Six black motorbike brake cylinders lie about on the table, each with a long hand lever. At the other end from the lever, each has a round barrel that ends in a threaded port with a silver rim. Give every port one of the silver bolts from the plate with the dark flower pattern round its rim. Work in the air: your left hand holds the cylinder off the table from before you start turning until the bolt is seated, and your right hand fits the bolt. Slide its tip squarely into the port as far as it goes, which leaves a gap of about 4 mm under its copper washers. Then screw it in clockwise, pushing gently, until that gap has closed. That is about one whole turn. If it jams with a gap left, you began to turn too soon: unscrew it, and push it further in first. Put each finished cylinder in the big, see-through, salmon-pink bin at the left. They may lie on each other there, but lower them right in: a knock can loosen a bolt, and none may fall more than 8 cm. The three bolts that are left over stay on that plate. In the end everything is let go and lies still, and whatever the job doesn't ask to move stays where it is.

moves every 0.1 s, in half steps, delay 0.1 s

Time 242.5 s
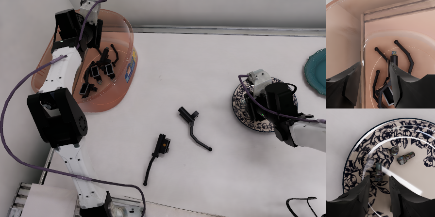C565 R544713342470563572593501538029 L402679412499553585592533480045

R496510503 L501432506519500503500
R496504503 L507420503523498502500
R496498503 L512410500525496502500
R497496505 L512414498523494502500
R496496503 L526430475518488497500
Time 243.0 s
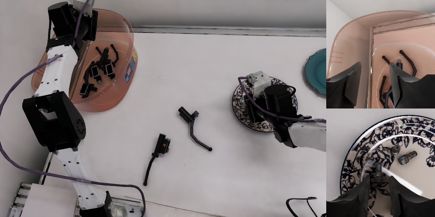C565 R544714342470562572593501538029 L402666413498544590592537484045

R496496503 L542454454513482492500
R496498503 L544482449506480489500
L549492442504478487500
L544496441504474487500
L546508431499470486500
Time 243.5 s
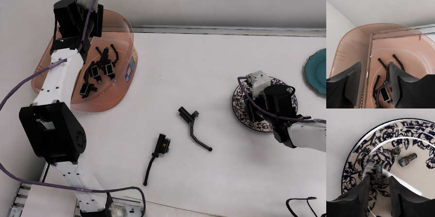C565 R544714343470561573593500538029 L413657406495537593593535491045

L527508446500472488500
L529506446500472488500
L530510440499470486500
L539520426495468485500
L528518440498472488500
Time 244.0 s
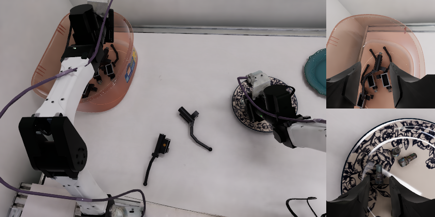C565 R544714343470561573593500537029 L423656394485538591596529504045

L533518437496472489500
L530530432494470487500
L532542421489466486500
L522542433490472490500
L524544433490472490500
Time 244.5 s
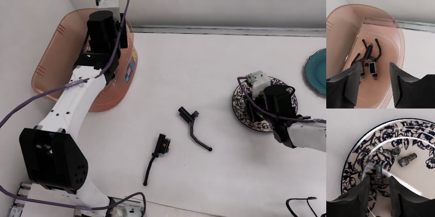C565 R544714343470561573593500537029 L435654384478538590596522514045

L526550428490470490500
L530560417488466490500
L518554432488472492500
L522554429489472494500
L521556427490470492500
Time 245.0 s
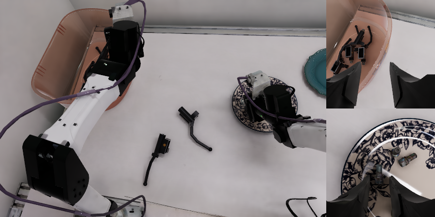C565 R544714343470561573593500537029 L446657375474541587596516522045

L523562416488466492500
L514556430489470496500
L517556428489470496500
L515558424489468496500
L519562415489464496500
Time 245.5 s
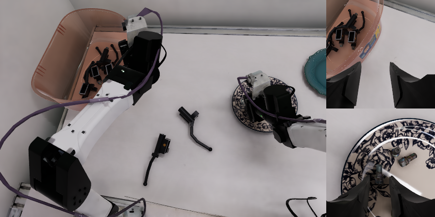C565 R544714343470561573593500537029 L455662364467545583594509532045

L510554429490470500500
L515554428490470500500
L514554430492468499500
L519556425492464499500
L512548441492470503500
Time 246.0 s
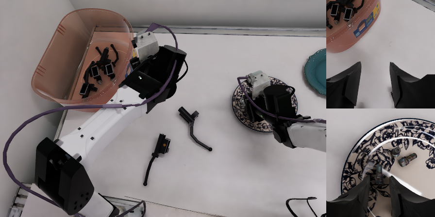C565 R544714343470561573593500537029 L464668352462550578591503542045

L515546438492470503500
L513544435492468503500
L516542432495466505500
L507538440495470507500
L501538441496474511500
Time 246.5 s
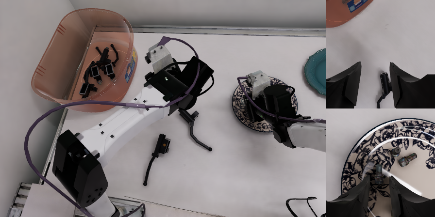C565 R544714343470561573593500537029 L476673342458556572586497552045

L489530449496474513500
L486524458498476513500
L487522464499480514500
L484520466497484515500
L483518473497486517500
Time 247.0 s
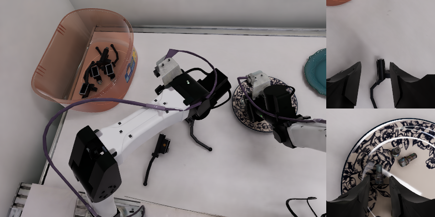C565 R544714343470561573593500537029 L480677335454558567580494560045

L484516477497488517500
L484518477497490517500
L484520477495492517500
L484518477495492517500
L482516481495494517500
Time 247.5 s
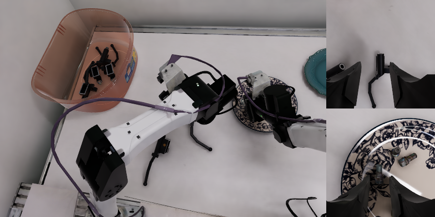C565 R544714343470561573593500537029 L483677332452558565577493563045

L479516484495494517500
L475516486493496519500
L476514488493496519500
L476514490493498519500
L478514490493498519500
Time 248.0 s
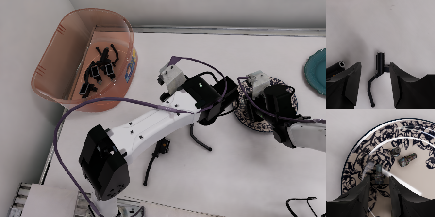C565 R544714343470561573593500537029 L483678332450558564576493565045

L478512490493498518500
L481506493497500515500
L485498497500500510500
L492492501
L494494501
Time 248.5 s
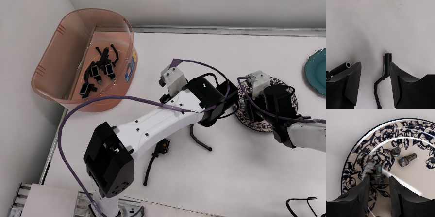C565 R544714343470561573593500537029 L480680330446557562575501566045

L498496502
hold
hold
hold
hold
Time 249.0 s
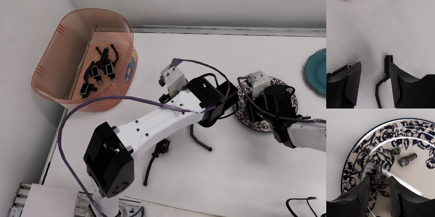C565 R544714343470561573593500537029 L480679330445556562576501566045

R500500500498500500470
R500500500498500500470
R500500500498500500480
R500498500498500500486
R500498500498500500486
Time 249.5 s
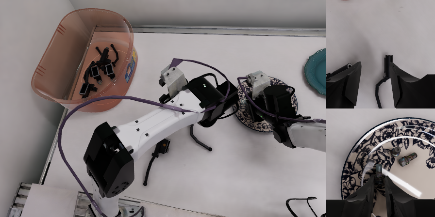C565 R544714343470562573593500537015 L480679330445556562576501566045

R500500500498500500486
R500472500
R500444500
R504426497504496497490
R502408502513490496490
R503408506525480491490
R503420506532472486490
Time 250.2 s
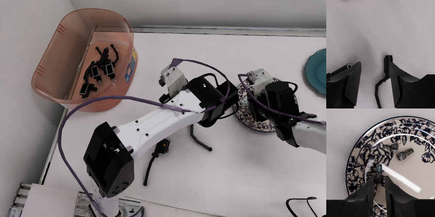C565 R545707340471564571592499539015 L480679331445556563576501566045

R506434501537464481490
R507444495539460479490
R511450492540456476490
R512442498545456478490
R511434502549456479490
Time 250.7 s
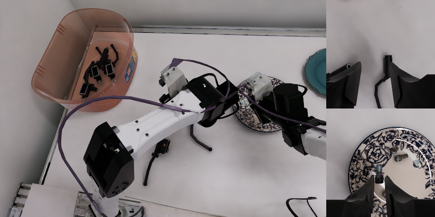C565 R545701338463559572582484555015 L480679331445556563576500566045

R506432501551454479490
R504432501551454479490
R506434499551452479490
R506434499551452477490
R505436495551452477490
